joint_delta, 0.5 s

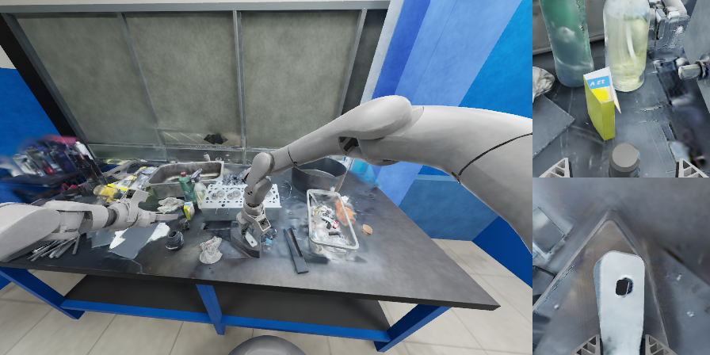R joints 56 0 -128 -80 -31 35 28, 517 107 92, 20 17 -96, -62 78 1, 26. L joints 79 62 -34 -111 -62 52 -9, 553 471 164, 72 -12 -68, -16 -99 -1, 69. Base. Camera 50 26 665, 87 -1 -50, 0 -100 2

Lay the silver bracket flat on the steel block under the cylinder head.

R498501500502496504498494 L500500500500500500500501 B500500500
